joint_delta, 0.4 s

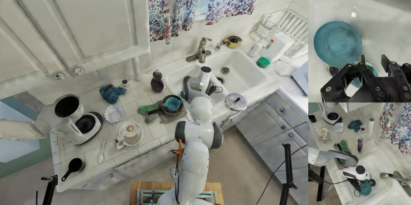R joints -9 57 -7 -63 7 119 -58, 748 -176 124, -1 -1 -100, -67 74 0, 35. Camera 67 134 1205, 51 2 -86, 2 -100 -1

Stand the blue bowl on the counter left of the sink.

R500531491524502524529500
